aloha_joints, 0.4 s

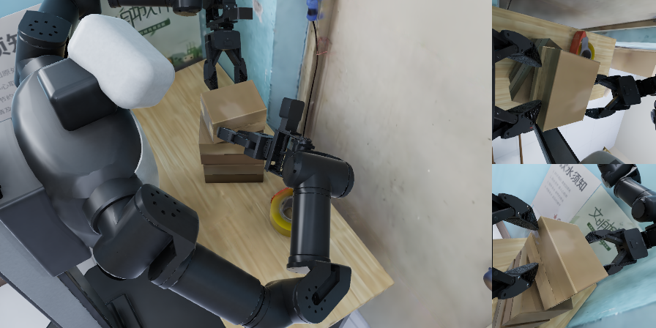R joints -47 -39 51 -109 -80 57 25, 341 76 254, -17 89 -42, 79 -13 -59, 61. L joints -69 62 -69 -96 38 32 -84, 402 183 263, -32 -66 -67, -94 12 33, 61. Camera -31 -591 1217, 30 48 -82, 84 -54 0
[-1.209, 1.074, -1.204, -1.677, 0.663, 0.563, -1.463, 0.66, -0.822, -0.689, 0.885, -1.901, -1.388, 0.992, 0.444, 0.66]

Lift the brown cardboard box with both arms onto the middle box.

[-1.173, 1.072, -1.213, -1.679, 0.665, 0.528, -1.445, 0.65, -0.791, -0.690, 0.899, -1.904, -1.344, 0.947, 0.463, 0.65]
